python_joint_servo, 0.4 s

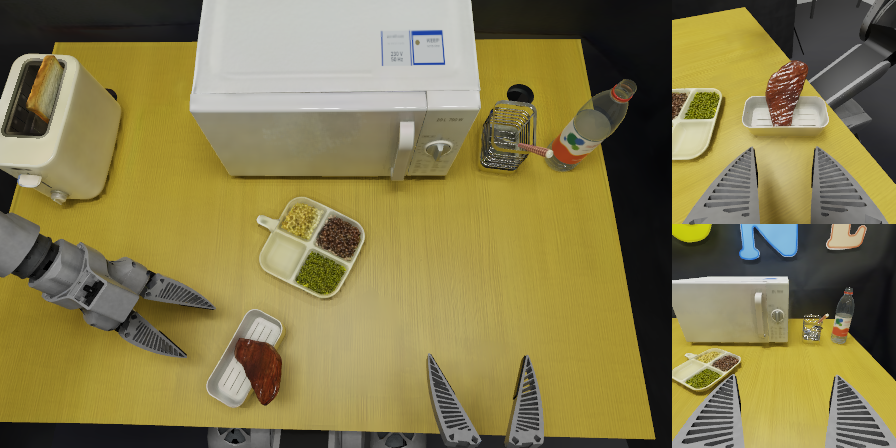R joints -144 3 9 -165 5 -25 6, 209 -260 166, 92 0 -39, 0 -100 1, 119. L joints -2 69 90 -92 -29 -12 -77, 256 174 83, -27 -55 -79, -90 45 0, 75. Base. Camera 205 -84 797, 31 4 -95, 2 -100 -3
right.servo_j([-2.509, 0.058, 0.153, -2.886, 0.083, -0.429, 0.109])
right.gripper.move(0.119)
left.servo_j([-0.030, 1.203, 1.576, -1.613, -0.502, -0.207, -1.350])
left.gripper.move(0.075)
base.move(0.000, 0.000, 0.000)

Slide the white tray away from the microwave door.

left.servo_j([0.044, 1.158, 1.589, -1.625, -0.451, -0.198, -1.252])
